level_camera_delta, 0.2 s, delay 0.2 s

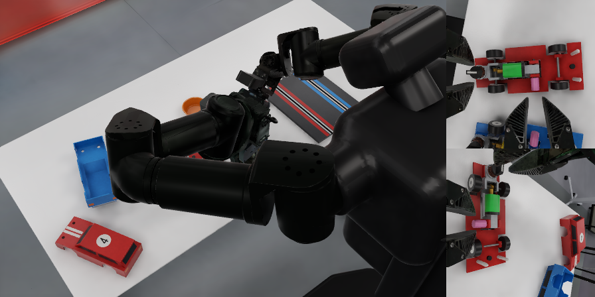R -4 1120 893, -50 63 -59, -78 -4 62, 21. L 38 1103 792, -2 100 3, 67 -1 74, 25. Camera 1170, -1 78 62, 100 1 0

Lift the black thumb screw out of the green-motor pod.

R500500500500500500501 L499512499499500500475
